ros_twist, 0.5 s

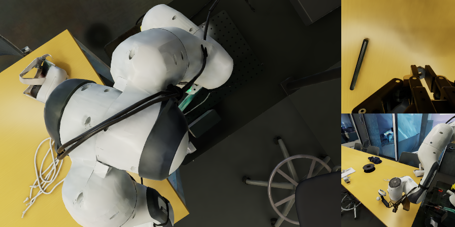R 429 370 71, 6 -5 -100, -36 93 -7, 17. Camera 129 131 997, -1 -2 -100, -85 53 0

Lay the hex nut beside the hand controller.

twist: {linear: {x: 0.024, y: 0.000, z: -0.086}, angular: {x: 0.00, y: 0.00, z: 0.00}}
gripper: {position: 0.000}
